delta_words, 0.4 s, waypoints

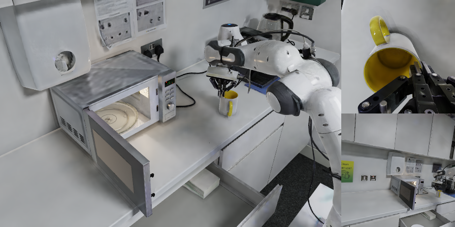R 241 792 1253, 0 100 0, -93 0 38, 6. Camera 879, 0 58 81, 100 0 0

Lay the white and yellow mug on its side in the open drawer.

R left 2 up 52 near 13 tipaway 0 close 6
